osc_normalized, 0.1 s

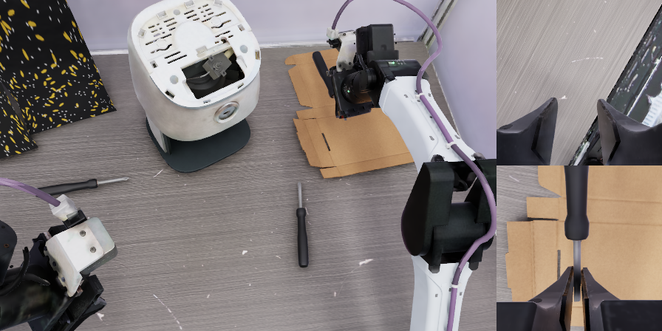R 552 -258 82, 52 11 -85, 27 -96 4, 6. L 149 156 259, 42 -61 -68, -82 -57 1, 41. Camera -2 2 866, 47 -7 -88, -3 -100 7

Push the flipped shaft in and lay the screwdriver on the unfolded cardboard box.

[0.040, 0.005, -0.053, 0.000, -0.004, 0.002, 1.00, 0.000, 0.000, 0.000, 0.000, 0.000, 0.000, 0.08]
